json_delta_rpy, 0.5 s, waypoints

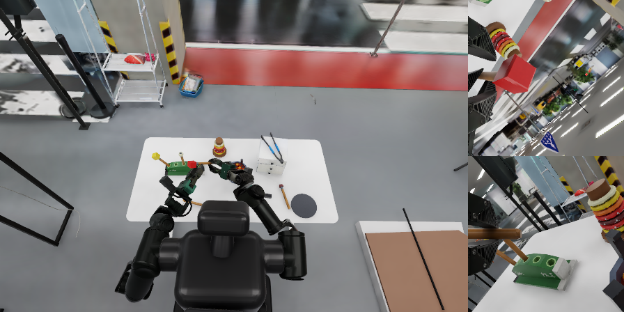R 536 93 202, 57 72 -40, -69 16 -70, 14. L 492 141 239, 93 -35 -11, -17 -67 72, 43. Camera -169 -22 1339, 55 -1 -83, 1 -100 2

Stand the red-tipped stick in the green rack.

{"right": {"position": {"x": 0.2, "y": -0.6, "z": -0.3}, "rotation": {"roll": -0.1, "pitch": 0.0, "yaw": 0.0}, "grip": 0.00}, "left": {"position": {"x": 15.8, "y": -5.9, "z": -4.2}, "rotation": {"roll": -0.1, "pitch": 0.1, "yaw": 0.1}}}
